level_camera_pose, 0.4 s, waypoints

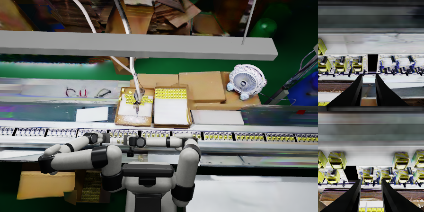R -162 1271 423, 0 93 37, -100 -1 2, 28. L -353 1256 428, -1 94 33, -100 -1 1, 17. Camera 1288, 2 88 48, 100 -2 0
R460818356500593537400499502028 L412814357499594533400499501017

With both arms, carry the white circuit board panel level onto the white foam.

R459822358499594535400499501028 L416822359500594534400499502018
